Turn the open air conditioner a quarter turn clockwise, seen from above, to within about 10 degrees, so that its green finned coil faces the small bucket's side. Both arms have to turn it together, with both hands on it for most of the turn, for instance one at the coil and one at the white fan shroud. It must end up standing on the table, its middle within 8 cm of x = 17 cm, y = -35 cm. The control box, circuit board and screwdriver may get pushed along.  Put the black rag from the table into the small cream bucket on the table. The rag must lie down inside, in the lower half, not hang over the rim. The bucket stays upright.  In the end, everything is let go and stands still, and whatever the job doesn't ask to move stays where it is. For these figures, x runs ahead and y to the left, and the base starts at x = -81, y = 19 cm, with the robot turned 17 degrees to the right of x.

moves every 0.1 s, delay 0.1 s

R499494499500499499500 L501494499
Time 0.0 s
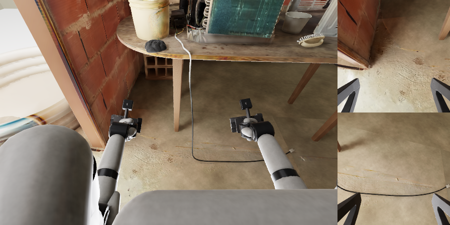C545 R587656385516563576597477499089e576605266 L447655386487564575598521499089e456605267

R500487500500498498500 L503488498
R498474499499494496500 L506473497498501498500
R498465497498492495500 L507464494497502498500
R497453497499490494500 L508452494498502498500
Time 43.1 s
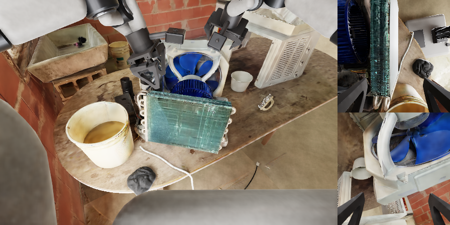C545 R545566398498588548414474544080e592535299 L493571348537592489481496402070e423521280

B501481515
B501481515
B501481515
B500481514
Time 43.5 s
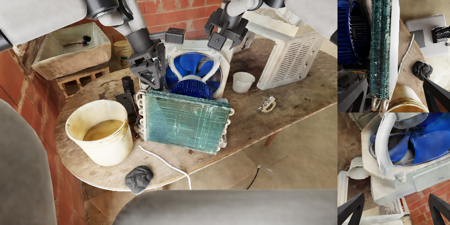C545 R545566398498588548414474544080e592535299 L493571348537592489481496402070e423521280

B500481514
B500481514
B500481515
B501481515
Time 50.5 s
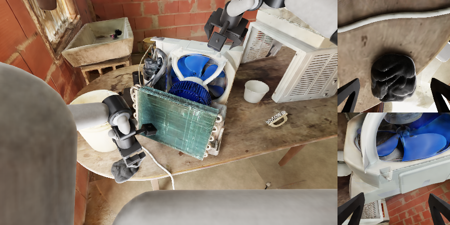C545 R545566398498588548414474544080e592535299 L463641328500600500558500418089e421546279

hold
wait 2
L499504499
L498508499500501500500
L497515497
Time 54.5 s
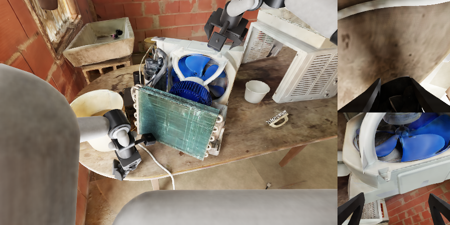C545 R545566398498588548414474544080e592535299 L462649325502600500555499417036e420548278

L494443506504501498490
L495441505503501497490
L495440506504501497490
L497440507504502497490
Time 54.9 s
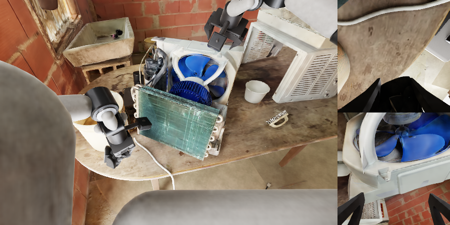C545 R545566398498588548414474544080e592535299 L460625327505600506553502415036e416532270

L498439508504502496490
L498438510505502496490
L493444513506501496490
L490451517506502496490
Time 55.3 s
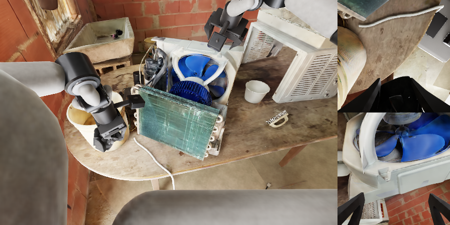C545 R545566398498588548414474544080e592535299 L459606329510599510552503414036e416520263

L483467522504502497490
L479478526504502497490
L481486522503500498490
L481492520502500498490
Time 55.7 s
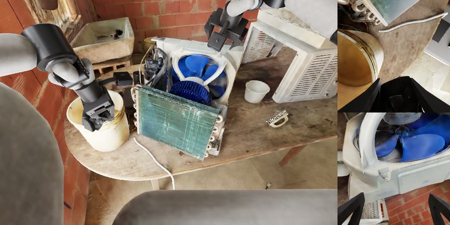C545 R545566398498588548414474544080e592535299 L452594338515598515550506413036e416514258

L480496525502502497490
L476497528503501498490
L487497517
L489497517501501498490
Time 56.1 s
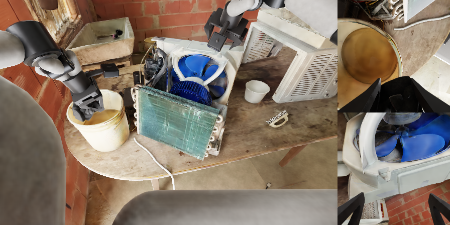C545 R545566398498588548414474544080e592535299 L443593347517597518550508413036e415515259

L484496524502502497490
L477496528503501498490
L487497516
L492497514501501498490
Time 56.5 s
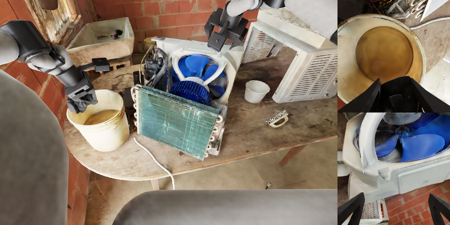C545 R545566398498588548414474544080e592535299 L435593355519596521549509413036e415518262

L494496515501502497490
L489496515
L493497511501501499490
L496496510
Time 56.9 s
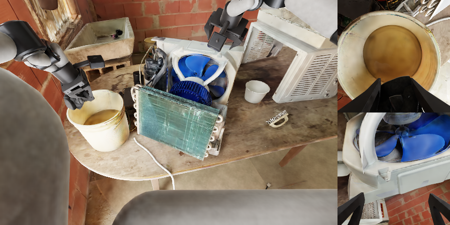C545 R545566398498588548414474544080e592535299 L431594360521595521548509413036e415520265

L498495508
L497495507501501499490
L498495507
L497496507501501498490
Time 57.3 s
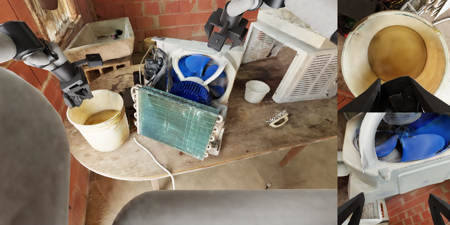C545 R545566398498588548414474544080e592535299 L429594363522595522547509412036e415521266

L497495508
L498495506
L501495503
L502495502
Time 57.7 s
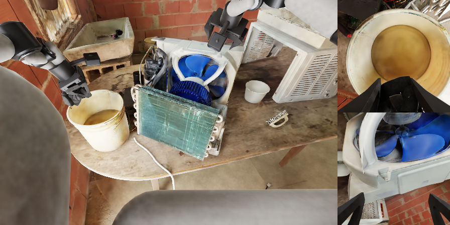C545 R545566398498588548414474544080e592535299 L428594364523595522547509412036e415522267

L502495502
L502495502
L502495502
L501496502
L501497501
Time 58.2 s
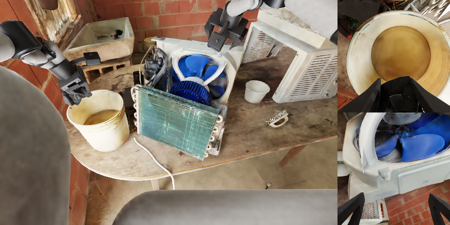C545 R545566398498588548414474544080e592535299 L428593365524594522547509412036e415522267

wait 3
L501504501
L502509502
L503520505502500500490
L504531505
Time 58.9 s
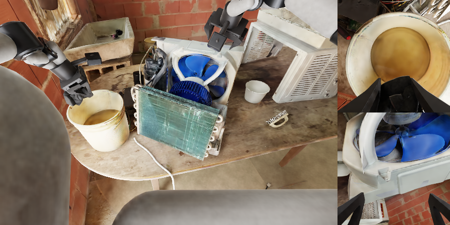C545 R545566398498588548414474544080e592535299 L429595365524594523546509412036e415523268

L503538503
L503538502501501500490
L502535501
L501536499
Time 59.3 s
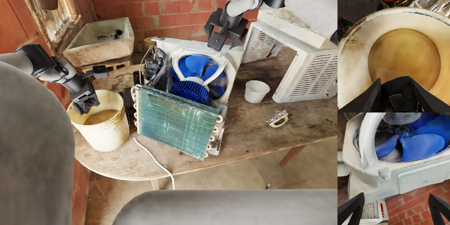C545 R545566398498588548414474544080e592535299 L430608367525594524546511412036e416530271

L500538500
L500539499
L501539499
L501538499
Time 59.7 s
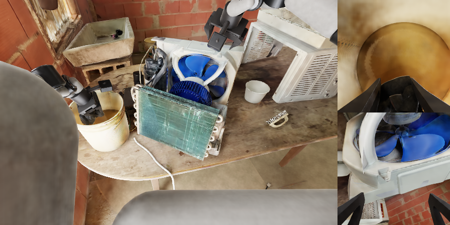C545 R545566398498588548414474544080e592535299 L430622367525594524545511412036e416537274

L501533500
L501529501
L501525501
L501521501
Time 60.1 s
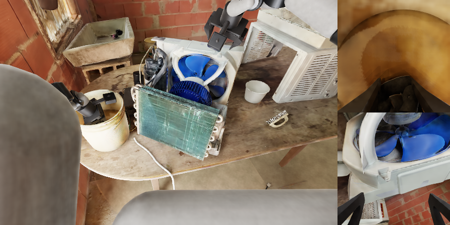C545 R545566398498588548414474544080e592535299 L430636367525594523545510411036e418545277

L500515502
L500513502
L500510502
L500509501
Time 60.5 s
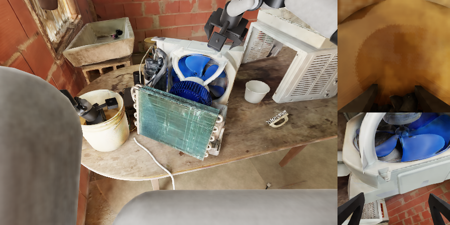C545 R545566398498588548414474544080e592535299 L430642367525594523545510411036e419549278

L499508501
L499507501
L500507502
L500507502
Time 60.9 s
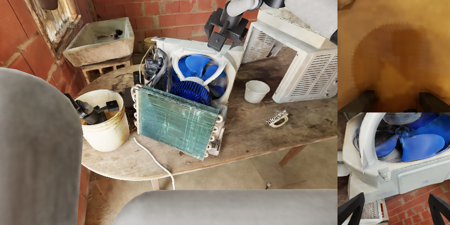C545 R545566398498588548414474544080e592535299 L430645367525594523545510411036e420551279

L500505502
L499502501501499500540
L499500502501499500540
L499500501501500501540
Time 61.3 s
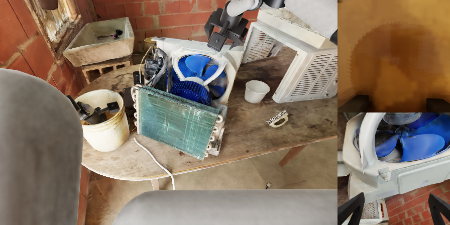C545 R545566398498588548414474544080e592535299 L430647367525594524546510412050e420552279

L499500501501500501529
L499500501500500500515
L500500500500500500506
Le498504497
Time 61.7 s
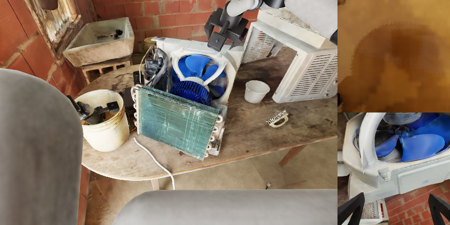C545 R545566398498588548414474544080e592535299 L430647367525594524546511412089e420552279

hold
L501501497
L499502497
hold
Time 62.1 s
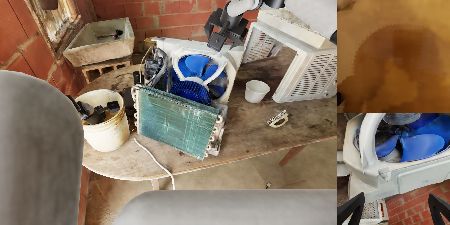C545 R545566398498588548414474544080e592535299 L430647368525594525546512412089e420553279

hold
hold
hold
hold
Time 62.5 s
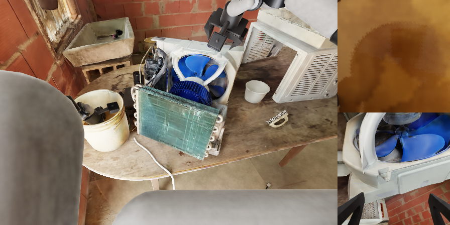C545 R545566398498588548414474544080e592535299 L430647367525594524546511412089e420553279

hold
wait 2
L500493500
L500487500
L500474500
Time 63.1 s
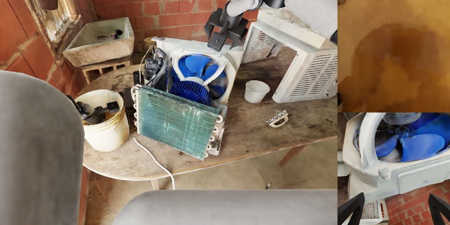C545 R545566398498588548414474544080e592535299 L430646367525594524546511412089e419552278

L500462501
L499450502
L497444501
L498442501
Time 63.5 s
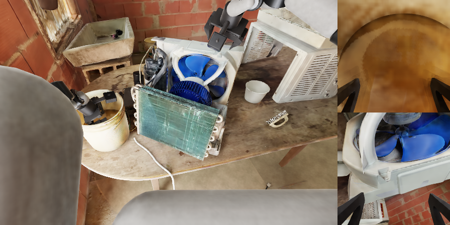C545 R545566398498588548414474544080e592535299 L430631367525594524546510412089e417543275

L498442501
L501449496500499500488
L502454491500498500488
L506469481500497499480
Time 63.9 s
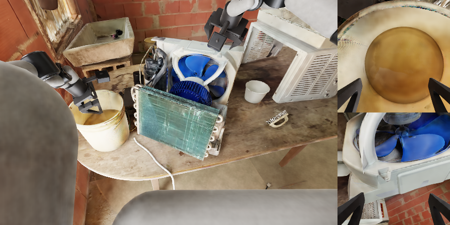C545 R545566398498588548414474544080e592535299 L431609366524594525546511412080e415531270

L508480473501496498487
L508491469501495499480
L506498469500495499487
L506500474501495499493
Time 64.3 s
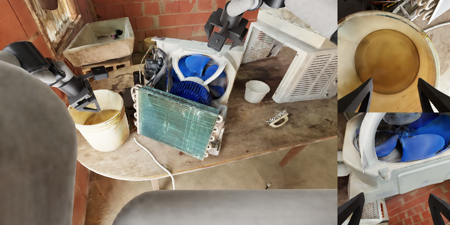C545 R545566398498588548414474544080e592535299 L435602355526593525550509414053e413522262

L502498487502497500500
L501499490501498500500
L503499488501497499500
L505500487
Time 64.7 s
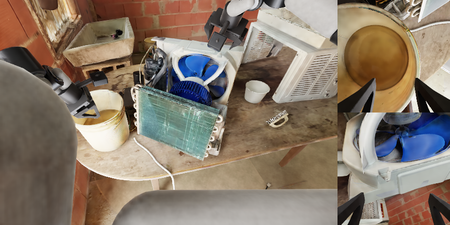C545 R545566398498588548414474544080e592535299 L437602348526593527554509416049e413518257

L503499491
L502499493501498500500
L502499494
L502499495
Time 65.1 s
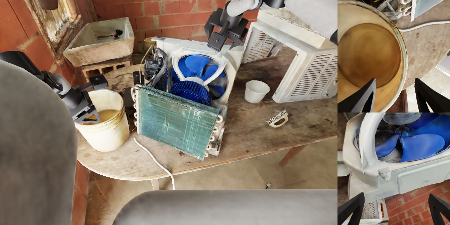C545 R545566398498588548414474544080e592535299 L438602344526593527555509417049e413516254

L502499494501498499500
L503500494
L502500495
L501499499
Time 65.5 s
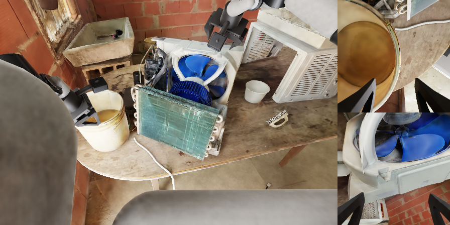C545 R545566398498588548414474544080e592535299 L439603342526593528557509418049e413515252

L501498501
L501498502
L502498502
L502499501
L501499501
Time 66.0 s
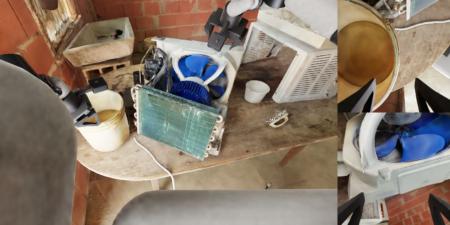C545 R545566398498588548414474544080e592535299 L439602341526592528557509418049e413515252

hold
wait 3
L501503501
L503506502
L506514504500500500492
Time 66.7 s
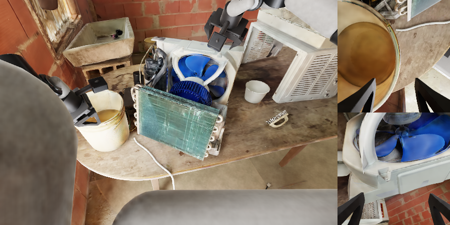C545 R545566398498588548414474544080e592535299 L439602342526592529557510418049e413515252

L508520505499500500492
L507523505498499500487
L504521504499499501492
L503518503
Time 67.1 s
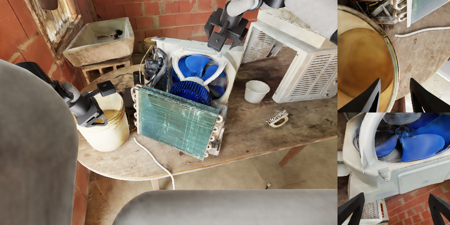C545 R545566398498588548414474544080e592535299 L444609345527592530557510418032e413520256

L500512502
L499511501
L497510502
L498511501
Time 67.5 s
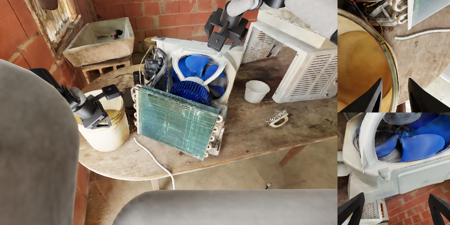C545 R545566398498588548414474544080e592535299 L445612346527592530557510418032e413522259

L498510501
L498508501
L497507501
L497508502
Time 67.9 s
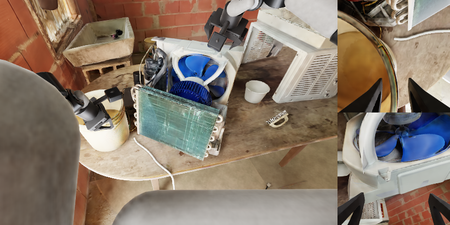C545 R545566398498588548414474544080e592535299 L446615346527592530557510418032e413524260

L497506501499499501491
L497504500499499501491
L496502500499499501495
L496502500
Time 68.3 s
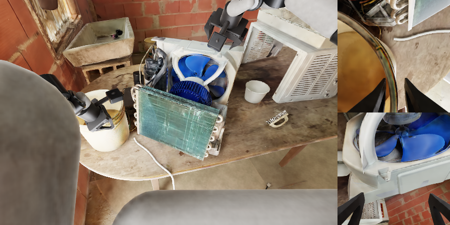C545 R545566398498588548414474544080e592535299 L446617346527592529557509418023e413525261

L496502500
L496501500
L497501500500500501493
L499500500500500500493
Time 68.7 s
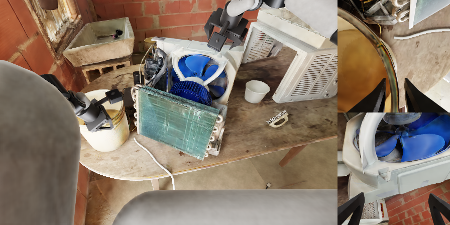C545 R545566398498588548414474544080e592535299 L445617346526592529557509419021e413526261

hold
hold
hold
hold
L500500500500500500484
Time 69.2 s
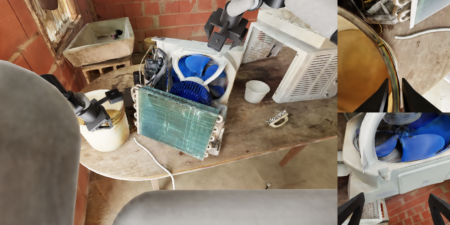C545 R545566398498588548414474544080e592535299 L445617347526592529557510419016e413526261

L500500500500500500484
L501500499500501500489
L500500499500501500489
L501500499500500500489
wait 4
L502500499
L503500498
L505499497
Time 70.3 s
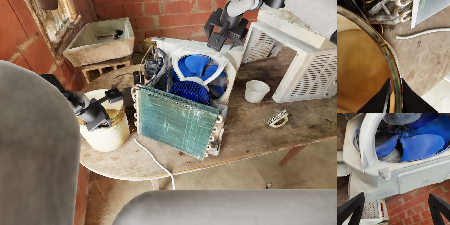C545 R545566398498588548414474544080e592535299 L445617347526592530557510419012e413526261

L508498496
L511498494
L513499494
L511499495
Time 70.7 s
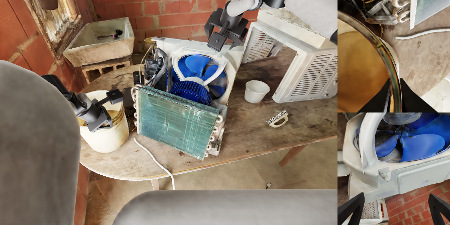C545 R545566398498588548414474544080e592535299 L446617346524592531558512419011e413526261

L511499495
L513500493
L513500494
L513499494499502498490
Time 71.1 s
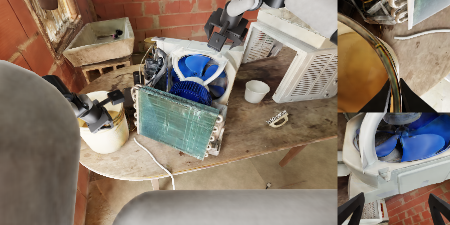C545 R545566398498588548414474544080e592535299 L447617345523592531559512420010e413525261

L514499494499502498490
L514499495499502498490
L512499497
L512499497
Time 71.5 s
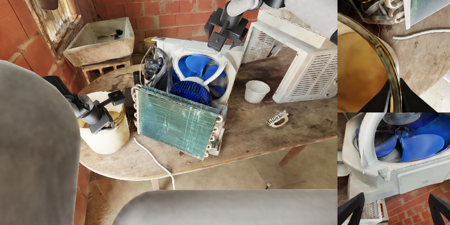C545 R545566398498588548414474544080e592535299 L447617345523592531559512420010e413525261

L512499497
L512499497
L511499497
L512499497
L512499497
L511499497
L509499498
L507499498499501499509
L505499499
L503499499500500500516
L502499500500500500516
L501498500501500500525
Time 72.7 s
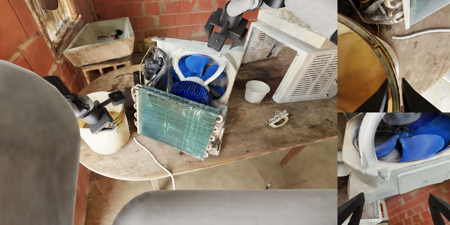C545 R545566398498588548414474544080e592535299 L448617344523592531558512420020e413525261

L500498501501500500517
L500492499501500500511
L498486497
L496476494
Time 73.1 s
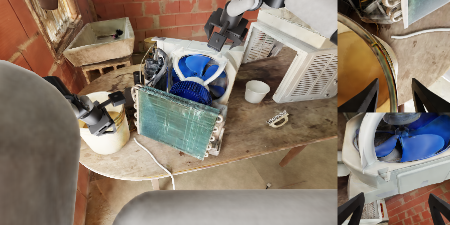C545 R545566398498588548414474544080e592535299 L447617343523592531559512420042e413524260

L494468494
L490467494500497499500
L486471495499494499500
L483479499499489499500
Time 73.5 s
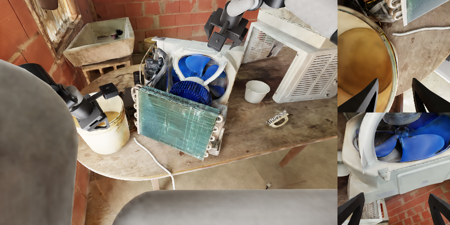C545 R545566398498588548414474544080e592535299 L443605340523592531562511422042e413517254

L481485504500486498500
L478491509500483498500
L473495511499480498500
L473496511499480498505
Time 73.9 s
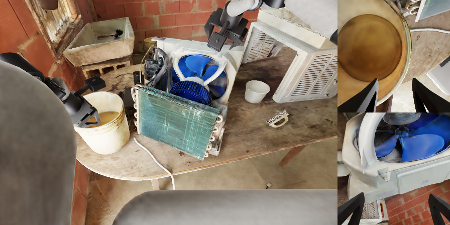C545 R545566398498588548414474544080e592535299 L436603341520592533577506436042e414515252

L477497511499481498505
L477497511499480498500
L477497511499480497500
L477498510499481497500
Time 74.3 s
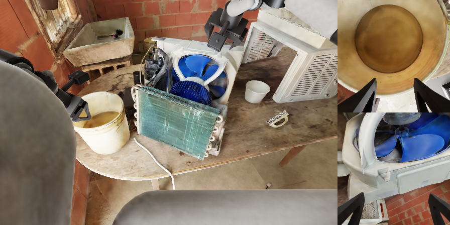C545 R545566398498588548414474544080e592535299 L427602345514592536592502461046e413516254

L477498509499481498500
L477498510499481498500
L478498510498481497500
L487498506499488498500
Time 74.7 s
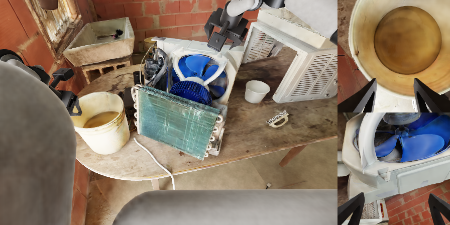C545 R545566398498588548414474544080e592535299 L417602348507593537599497488046e413518257

L489498506500490499500
L487498506499488498500
L485498507499488498500
L492498505500494499500
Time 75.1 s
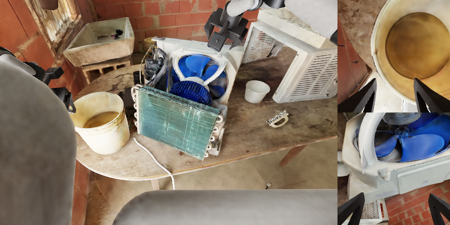C545 R545566398498588548414474544080e592535299 L410602350503593537600494507046e413520260

L495498504500495499500
L494498504500494499500
L491497505500493500500
L493497505500494500500
